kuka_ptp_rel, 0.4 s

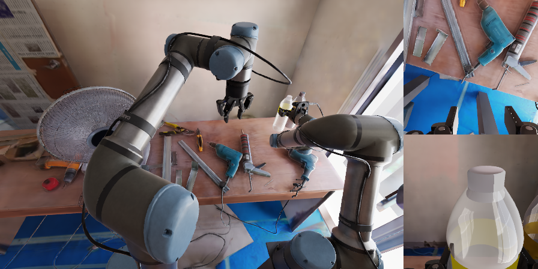R joints -99 -129 -103 31 100 -4, 766 -523 199, 94 0 -33, 1 -100 0, 68. L joints -121 -103 -57 -111 89 312, 412 -92 456, 0 0 -100, 30 -96 0, 55. Camera -129 59 929, 70 -4 -71, -7 -100 -1

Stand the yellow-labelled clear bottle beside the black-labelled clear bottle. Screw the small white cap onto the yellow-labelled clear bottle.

R: PTP_REL {A1 0.00, A2 -0.74, A3 -0.01, A4 0.73, A5 0.00, A6 0.00}
R: GRIP(27.9)
L: GRIP(54.9)
